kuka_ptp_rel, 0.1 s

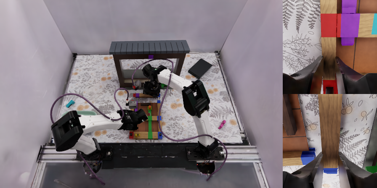R joints 37 126 104 -58 -9 -50, 356 -38 48, 4 22 -97, 100 -4 4, 22. L joints -63 82 43 -37 -26 -58, 158 104 33, 49 2 -87, -1 -100 -2, 20. Camera -179 23 949, 51 2 -86, 0 -100 -2

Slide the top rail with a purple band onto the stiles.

R: PTP_REL {A1 0.02, A2 0.06, A3 0.10, A4 -0.14, A5 -0.09, A6 -0.04}
R: GRIP(0.0)
L: PTP_REL {A1 0.10, A2 -0.26, A3 -0.23, A4 0.25, A5 0.15, A6 0.08}
L: GRIP(0.0)
